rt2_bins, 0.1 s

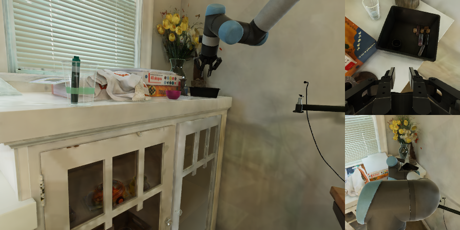R 651 -467 512, 20 -52 -83, -91 -42 4, 25. Camera 389 492 466, 40 -90 -17, -91 -42 6

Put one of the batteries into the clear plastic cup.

0 128 116 120 128 131 121 178
